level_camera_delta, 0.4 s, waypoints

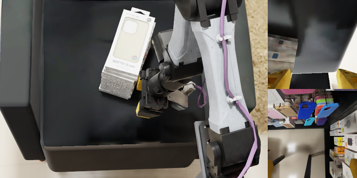R 568 619 -216, 47 88 4, 8 1 -100, 93. L 114 1144 454, -39 92 0, -2 -1 -100, 53. Camera 1236, 8 92 39, 100 -8 0

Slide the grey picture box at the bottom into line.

R500500500 L528534524500508500502
